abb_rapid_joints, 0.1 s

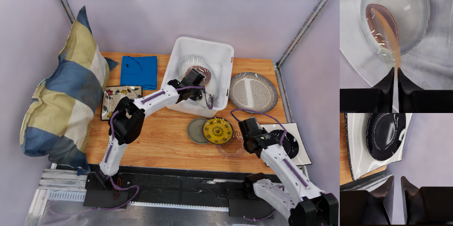R joints 18 55 33 -53 50 -20, 171 -399 128, 39 -69 -61, 32 -52 79, 15. L joints -43 123 102 -27 -8 81, 459 -35 126, 57 -34 -74, -64 38 -67, 3. Camera -142 33 959, 47 2 -88, 6 -100 1
T_ROB_R: MoveAbsJ [18.4,55.3,33.4,-53.1,50.2,-19.7], vmax, fine, tool0;
T_ROB_R: g_MoveTo 14.7;
T_ROB_L: MoveAbsJ [-42.8,123.3,101.6,-27.0,-8.3,81.2], vmax, fine, tool0;
T_ROB_L: g_MoveTo 2.8;

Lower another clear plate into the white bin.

T_ROB_L: MoveAbsJ [-40.1,130.8,108.7,-22.8,-7.0,83.4], vmax, fine, tool0;
T_ROB_L: g_MoveTo 0.0;
